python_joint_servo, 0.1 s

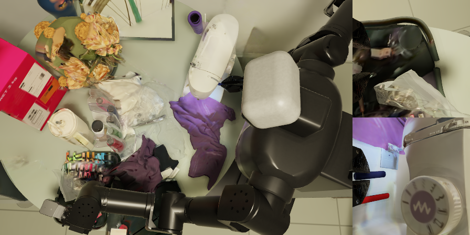R joints 64 -74 19 -136 -34 -19 -47, 214 -239 128, 81 13 -57, 16 -99 0, 9. L joints -39 16 13 -66 -59 77 -67, 515 480 79, 31 2 -95, 8 -100 1, 35. Camera 192 287 1258, 12 -26 -96, -90 -43 0
right.servo_j([1.115, -1.289, 0.335, -2.378, -0.594, -0.331, -0.822])
right.gripper.move(0.009)
left.servo_j([-0.675, 0.271, 0.232, -1.145, -1.021, 1.343, -1.171])
left.gripper.move(0.035)

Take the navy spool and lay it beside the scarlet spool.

right.servo_j([1.098, -1.294, 0.326, -2.390, -0.627, -0.310, -0.820])
right.gripper.move(0.000)
left.servo_j([-0.698, 0.262, 0.255, -1.116, -1.011, 1.333, -1.131])
left.gripper.move(0.036)
